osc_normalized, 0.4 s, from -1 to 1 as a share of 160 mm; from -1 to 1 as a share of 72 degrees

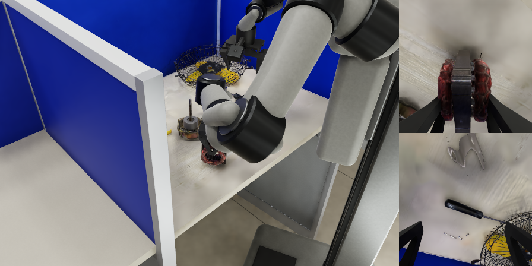R 307 -170 172, 0 0 -100, 100 4 0, 89. L 292 89 63, 1 -1 -100, -21 98 -1, 39. Camera 0 807 715, 33 -71 -62, -91 -42 0

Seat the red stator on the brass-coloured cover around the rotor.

[0.000, 0.000, 0.000, 0.000, 0.000, 0.000, -0.97, 0.006, 0.013, -0.002, 0.000, -0.001, 0.585, 1.00]
